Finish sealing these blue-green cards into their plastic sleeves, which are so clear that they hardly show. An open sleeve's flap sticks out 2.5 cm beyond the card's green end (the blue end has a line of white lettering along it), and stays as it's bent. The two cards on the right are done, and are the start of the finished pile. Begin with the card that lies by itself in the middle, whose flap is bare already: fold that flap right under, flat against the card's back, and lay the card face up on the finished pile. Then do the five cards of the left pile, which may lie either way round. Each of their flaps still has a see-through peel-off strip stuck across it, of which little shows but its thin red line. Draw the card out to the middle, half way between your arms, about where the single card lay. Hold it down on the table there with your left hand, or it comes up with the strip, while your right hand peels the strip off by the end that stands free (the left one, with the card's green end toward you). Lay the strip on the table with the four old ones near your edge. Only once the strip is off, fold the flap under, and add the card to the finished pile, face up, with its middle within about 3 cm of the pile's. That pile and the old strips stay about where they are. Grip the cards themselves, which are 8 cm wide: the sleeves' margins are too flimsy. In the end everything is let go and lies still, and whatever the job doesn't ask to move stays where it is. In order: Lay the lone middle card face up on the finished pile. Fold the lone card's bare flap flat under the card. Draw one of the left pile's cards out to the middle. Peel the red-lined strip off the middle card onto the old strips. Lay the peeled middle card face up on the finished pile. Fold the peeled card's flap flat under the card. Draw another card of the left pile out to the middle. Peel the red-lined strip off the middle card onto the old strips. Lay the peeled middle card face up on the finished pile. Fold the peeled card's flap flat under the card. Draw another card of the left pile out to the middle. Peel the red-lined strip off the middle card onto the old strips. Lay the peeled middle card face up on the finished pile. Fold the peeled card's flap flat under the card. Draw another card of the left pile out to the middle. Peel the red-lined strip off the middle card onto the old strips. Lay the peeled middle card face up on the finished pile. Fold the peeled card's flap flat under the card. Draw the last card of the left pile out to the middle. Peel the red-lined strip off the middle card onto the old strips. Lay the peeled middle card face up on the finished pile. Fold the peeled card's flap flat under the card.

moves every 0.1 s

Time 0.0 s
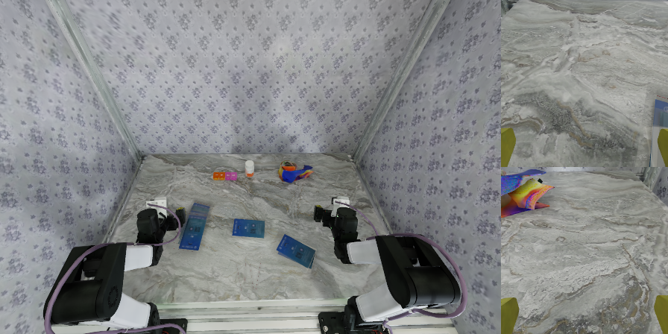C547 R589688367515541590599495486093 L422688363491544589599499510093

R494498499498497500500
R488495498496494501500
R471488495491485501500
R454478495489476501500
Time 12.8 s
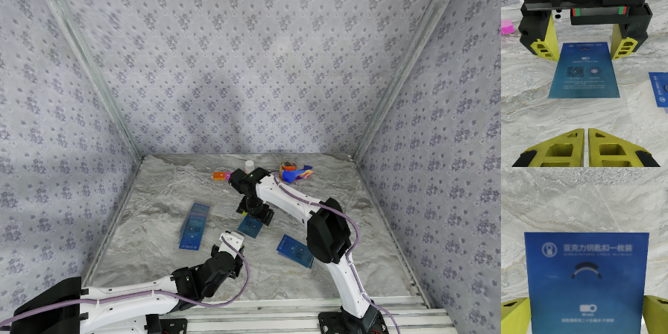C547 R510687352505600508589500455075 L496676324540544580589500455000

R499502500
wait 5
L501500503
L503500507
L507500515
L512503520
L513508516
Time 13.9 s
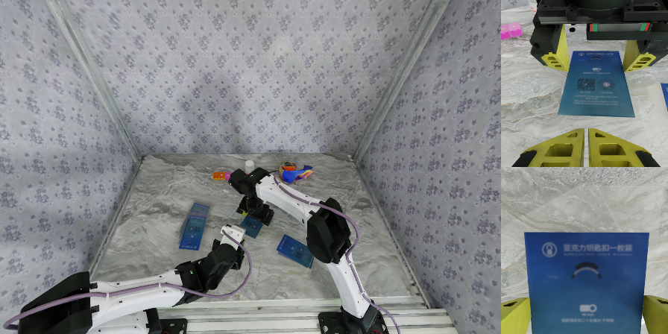C547 R510687352505600508589499455075 L496676330536544582591500459000

L513512509500505500500
L511520501500505500500
L509528499500505500500
L505533496500505500500
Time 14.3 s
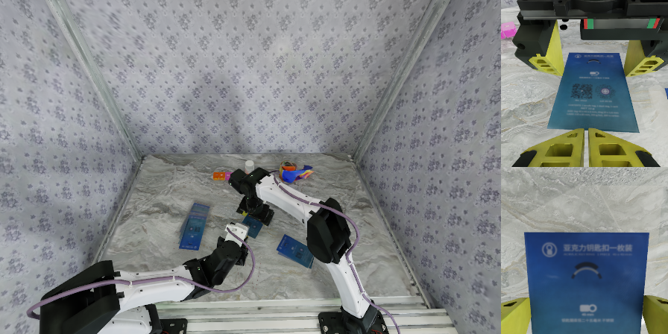C547 R510687352505600508589499455075 L498680333537543582591500459000

L502535494499505501500
L502526496499505500500
L504518499499505500500
L506513504499504501500
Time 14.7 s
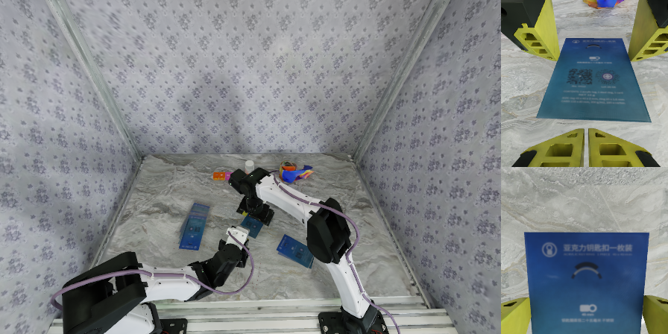C547 R511687352505600508589499455075 L499685334538542582591499459000

L508512508499504502500
R498501499 L509511508499504502500
R498501498 L510506508499505501500
R498501498 L510502503500505500500
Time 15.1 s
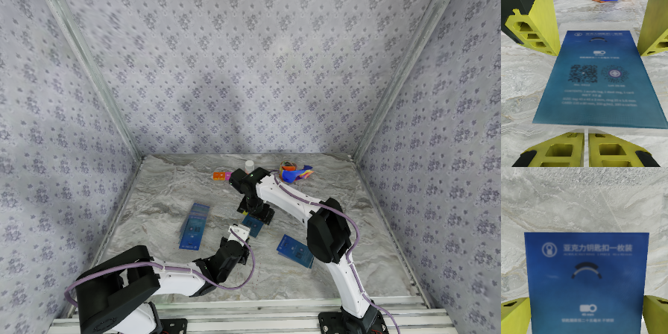C547 R511687353506599509589499455075 L500689337537544582591501459000

R498501498 L509500500500505500500
R498501498 L508500499500504499500
L508499499500504499500
L508499499500504499500
L508500499500504499500
L507499499500504499500
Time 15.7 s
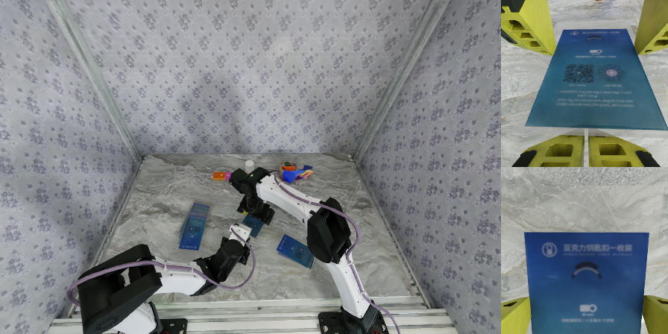C547 R511687353505599509589500454075 L500689337538545581590501457000

L505498500501503499500
L503497500
L502497500
L502497501
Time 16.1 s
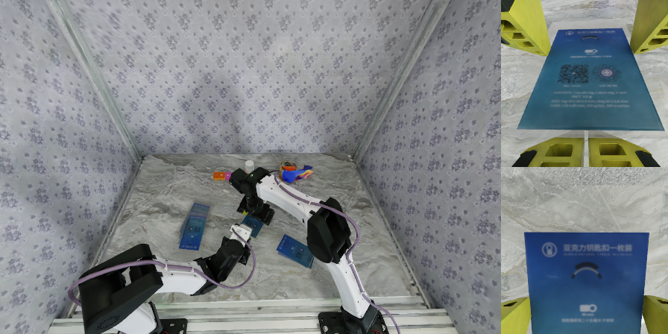C547 R511687353505599509589500454075 L501689337539545580590501456000

L501497501
L501497500
L501497500
L501497500
L501497500
L501498500
L501498500
L501498500
L501498500
L501498500
R501500502 L499498497
R502500504 L497498493
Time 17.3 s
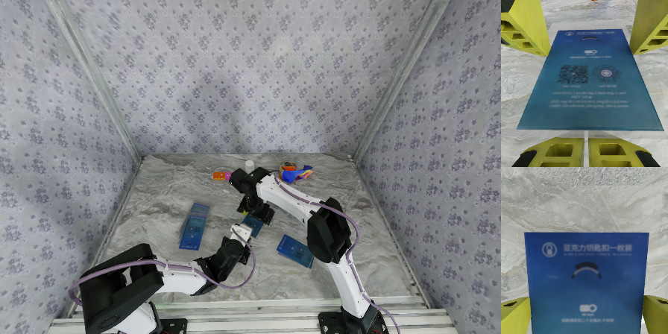C547 R511687353505599509589500454075 L501689337539545580590501456000

R505499508 L491498487
R508498513 L486499481499499500500
R514497509500493499490 L474500482495497503514
R521495505502486498490 L461503487492493505509
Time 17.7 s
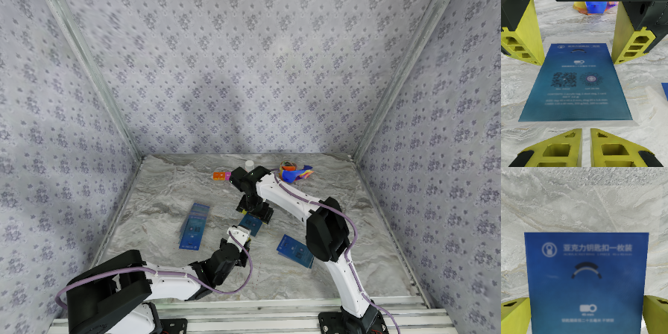C547 R510687354503600508590501456075 L501685334543540581589498454002

R532495493504472497490 L438508492485488510528
R538490485507461499490 L418520492477485516520
R540477484512448505490 L403530490469483519540
R539470487516439510490 L399538483464484520534
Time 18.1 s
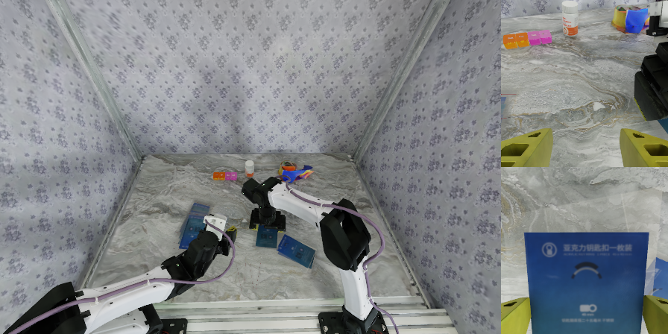C547 R524691342506600502600494494075 L480673339530542586595494470050

R539474488517433511490 L403546479461485519540
R539481487517430511490 L410546475460487516526
R534486489516432511490 L429550471463492513522
R531487489515435511490 L445551468466496511511
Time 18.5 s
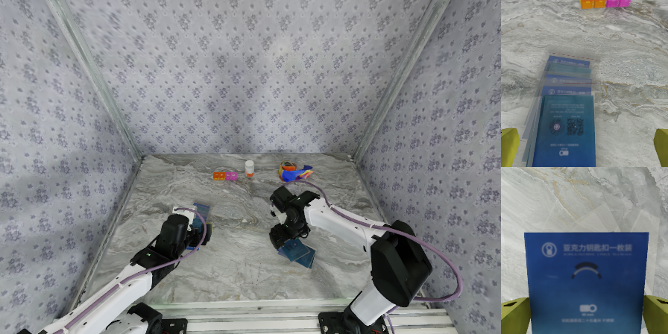C547 R540688332493600507585502553075 L452678341509562578600497491090

R521489495514446510490 L469548467472501508505
R514492497513456509490 L484543470478503506500
R505499503511470507490 L492537473481503504500
R501505506510481506490 L494535473483502504500
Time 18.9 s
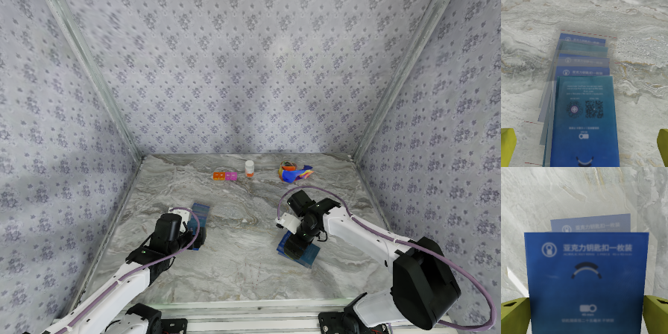C547 R545689328485599505559505581075 L448681340508568573600498491092

R498506510509490505490 L493532474484501504500
R498506512509495505490 L493531474484500504500
R498502514509498504490 L492531474484500504500
R499501513508499504490 L492531474484500504500
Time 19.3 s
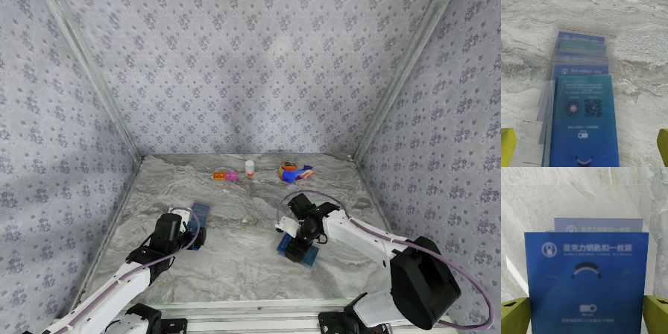C547 R545692327482598505552505586075 L449682339509569572599498490092

R499498513508500503490 L492530474485500504500
R500498511507500503490 L493527477486500504500
R501497510506500503490 L494520481489500503500
R501497510506500503490 L495513486491500503500
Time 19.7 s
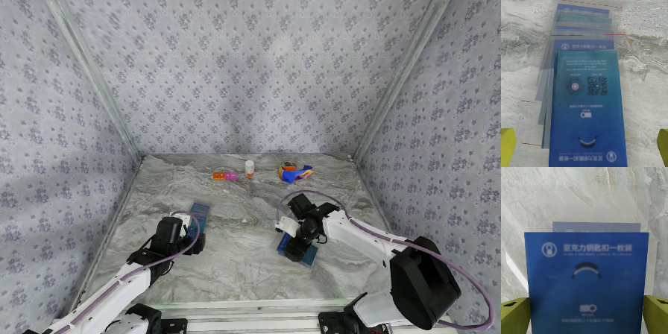C547 R545692328481598506551504586075 L447687335508574566599499490092

R501497509506501502490 L496509490494500502500
R500496508506501502490 L498506493496500501500
R499495507505500502490 L499503496
R500495506504500501490
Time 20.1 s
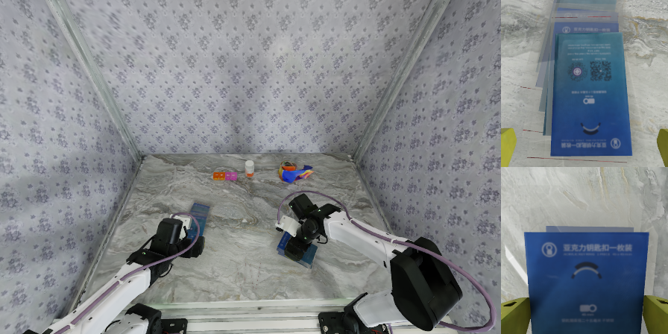C547 R545693329480597509551502586075 L447689333507578563599500490092

R501496504
R501498501
R501499500
hold
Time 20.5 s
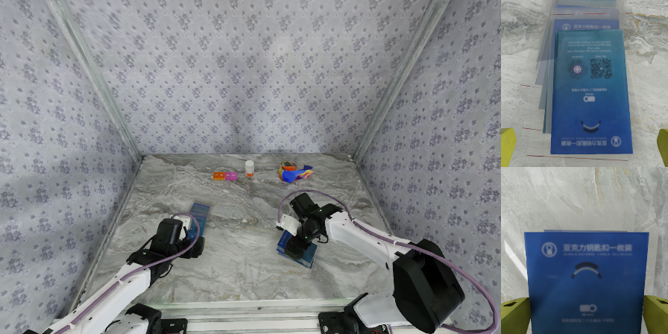C547 R545692330479597511551501586075 L446690333507578562599500490092

L500498501
L500498501
L500498502
L500498501
L501498501
R501503500 L501501502
R501506500 L502505502
R500513499 L503514502502499500500
R500520499 L505521504503499500500
R499520500 L504522505503498500500
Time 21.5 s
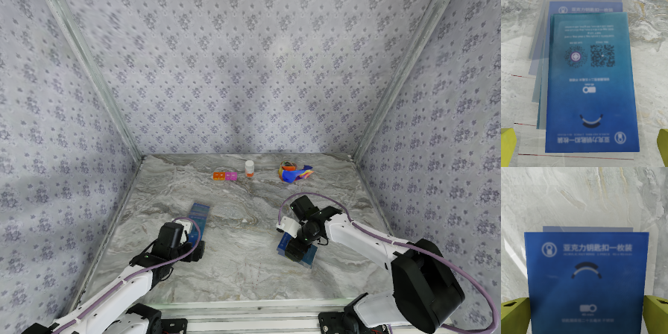C547 R545694329479597511551501586075 L446694331507579561599500489092

R498518502 L505516508504498499500
R497515503 L503506511506497499500
R497515502 L502501512506497499500
R498514501 L502499509505497499500
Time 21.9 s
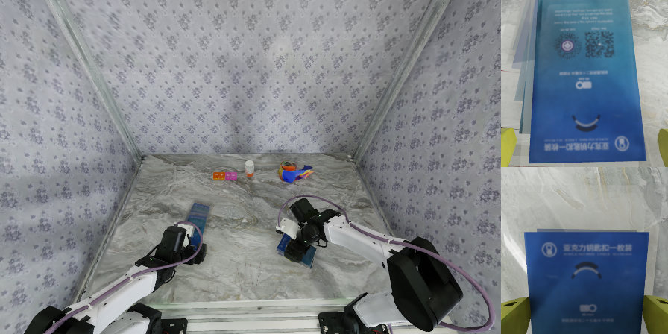C547 R545697330478597512551500586075 L447700332508578562599499488092

R499513500 L501499508504497500500
R499511500 L500500506503497500500
R499510500 L500500505502497500500
R499509499 L499500504502497500500
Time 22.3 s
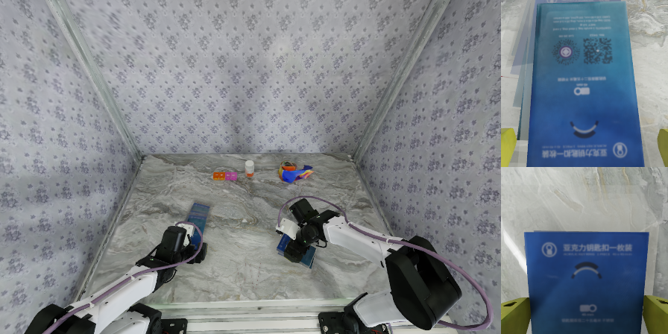C547 R545698330478597513551500586075 L448700332508577563599499488092

R499509499 L499500504501497500500
R499509498 L499500503501497501500
R500508499
R500504499 L499499502
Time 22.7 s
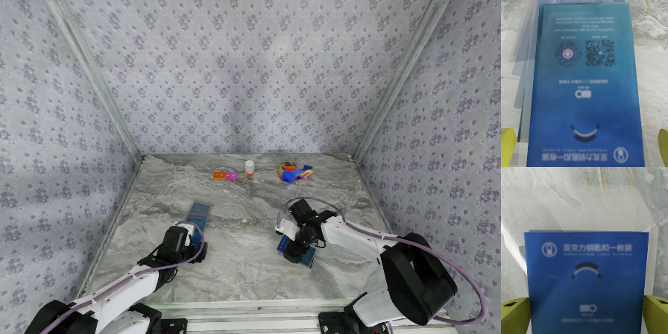C547 R545700330479597511551501586075 L448700333506577564600500491092

hold
hold
hold
hold
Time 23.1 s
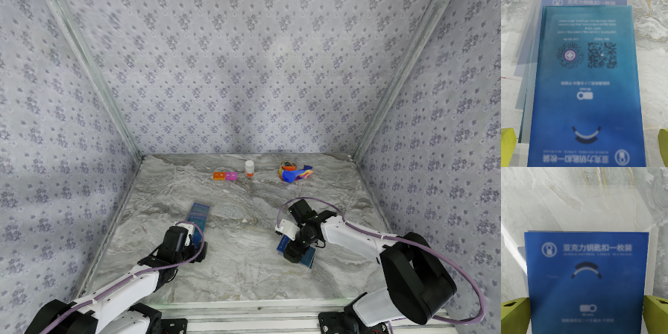C547 R545700330479597511551501586075 L448700333506576564600500491092

R500500500500501500517 L500499500500500500485
R500500500500501500517 L500499500500500500485
R500500500500501500512 L500499500500500500490
hold
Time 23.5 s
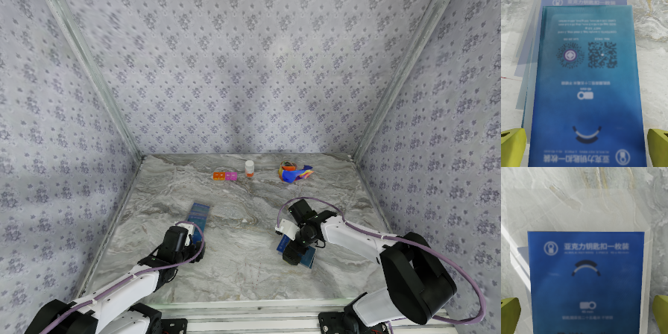C547 R545700330479597512552501586091 L448700333506576564600500491077

hold
hold
L500500500500500500488
L500500500500500500488
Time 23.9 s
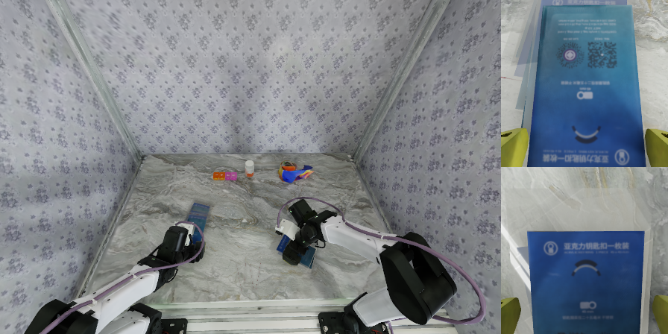C547 R545700330479597511552501585091 L448700333506576564600500491075

L500500500500500500491
L500499500500500500491
L500499500500500500491
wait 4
L500495500
L500491500
L500479500501500499490
L501468501503500499490
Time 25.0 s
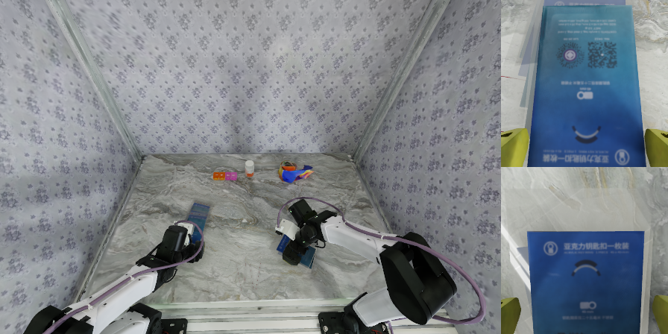C547 R545700330479597512552501585091 L447697333506576565600500491074

L503464503504503499490
L504469502503505500490
R500495500 L511483503500516501490
R500490500 L520492506498527502490
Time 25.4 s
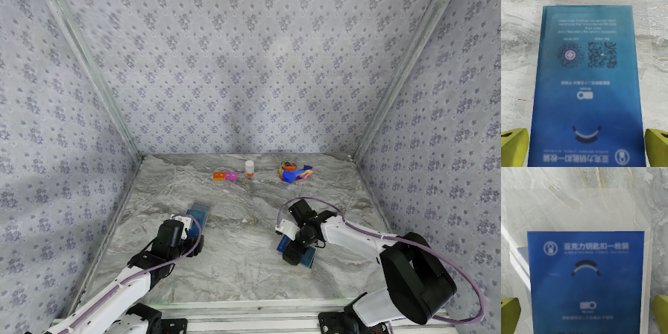C547 R545700330479597512552501585091 L448688335508572569599499489074

R500478500 L533497514497544502490
R500466500 L545499520497557501490
R497456501501503502500 L555497523498568501490
R496452501502506502500 L562494522500574499490
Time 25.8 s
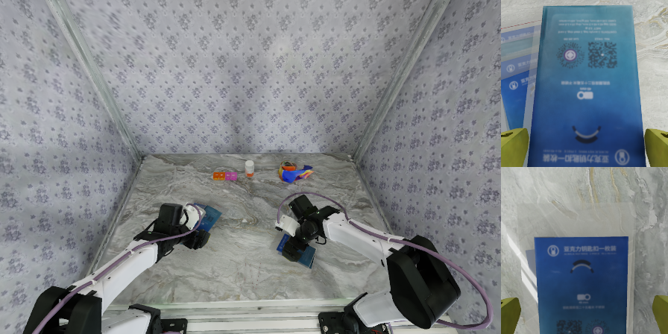C547 R544695331479597513552500585091 L456689342530578555588500452074

R490462499502517504500 L564493520501577498490
R485472498502527505500 L562496515500578498490
R476482500506542508500 L556502507499574498490
R470485506510554510500 L551506499497570498490
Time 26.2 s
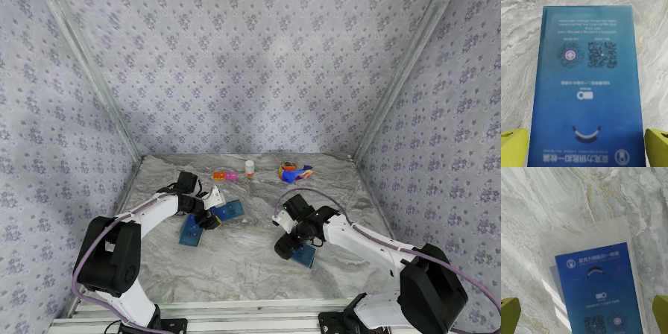C547 R538688330479596521571500570091 L474686359557580521530504405074

R465487513516564510500 L542516486495559498490
R465489519520570510500 L533523480493548497490
R465495524521568508487 L518531472491532497490
R463496529523565506487 L511535474491520496490
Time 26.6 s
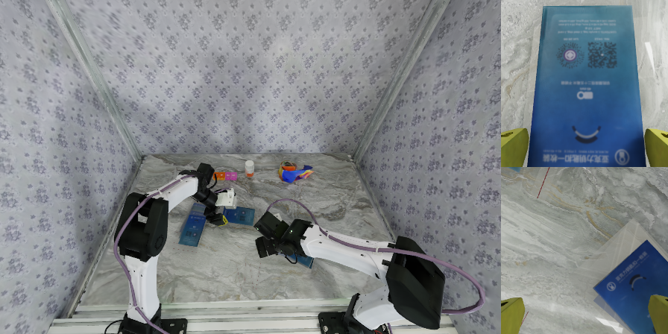C547 R525689330495591541598496522082 L483693361558582496488504401074

R464498531522553506462 L507530476492512495490
R469503527518542504469 L507527480492508495490
R485506519513528502466 L507524481492506494490
R495508513508518500481 L508523483493505494490
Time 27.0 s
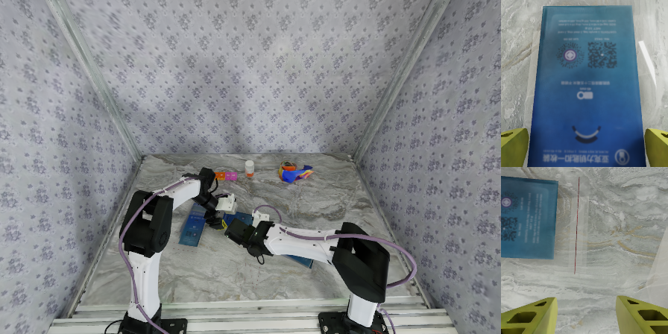C547 R513694336508585553599500484035 L483699359557582492482503402074

R503503507506510498489 L508519483493504494490
R502500506505506498500 L508515484493504494490
R501497506504503498500 L507513485493504494490
R500496505504502498500 L507513484493504495490
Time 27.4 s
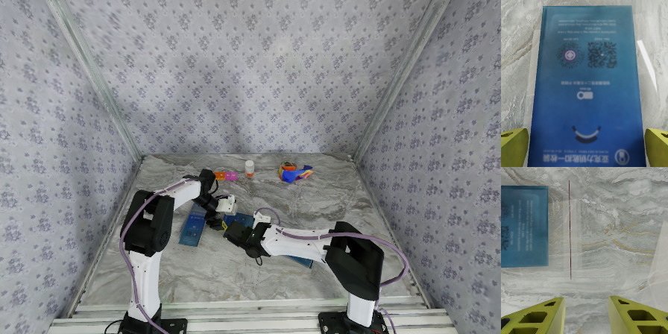C547 R514696337511584554598501478029 L483700359558581492482504402074

R500495505503501498500 L507512484493503495490
R501495504503501497500 L506512484493503495490
R501496504503501497500 L506512484492503495490
R501495505503501497500 L505511485493503496490
